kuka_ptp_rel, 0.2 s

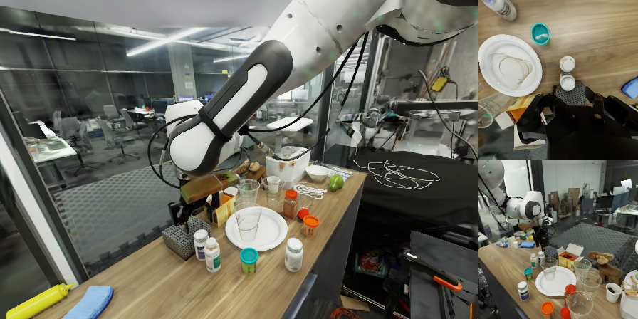R joints 8 46 8 -89 -8 135 28, 678 193 116, 0 2 -100, 16 99 2, 64. Camera 286 427 488, 64 -68 -37, -74 -67 -4

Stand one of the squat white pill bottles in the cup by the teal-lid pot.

PTP_REL {A1 -0.20, A2 -0.04, A3 0.22, A4 -0.24, A5 -0.24, A6 0.25, A7 0.10}
